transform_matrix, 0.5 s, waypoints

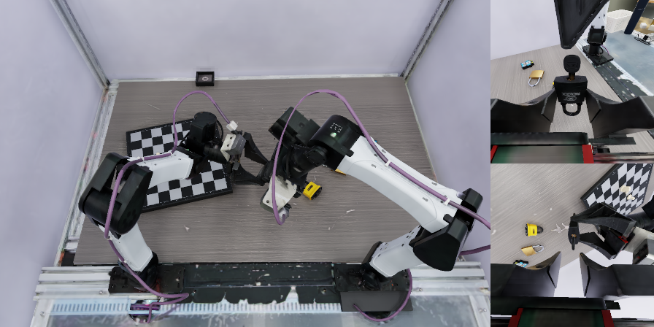R 220 -58 246, 14 36 -92, 35 86 38, 39. L 245 -17 173, -33 -94 -6, -94 34 -6, 54. Camera -172 12 953, 49 2 -87, 0 -100 -3
right matrix: -0.928 0.347 0.136 0.220 0.373 0.857 0.356 -0.058 0.007 0.381 -0.925 0.246; gripper: 0.039
left matrix: -0.075 -0.939 -0.335 0.245 -0.038 0.338 -0.940 -0.017 0.996 -0.057 -0.061 0.173; gripper: 0.054

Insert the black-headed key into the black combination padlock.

right matrix: -0.926 0.345 0.152 0.224 0.377 0.848 0.372 -0.057 -0.001 0.401 -0.916 0.255
left matrix: -0.078 -0.936 -0.343 0.244 -0.032 0.346 -0.938 -0.017 0.996 -0.062 -0.057 0.174; gripper: 0.013
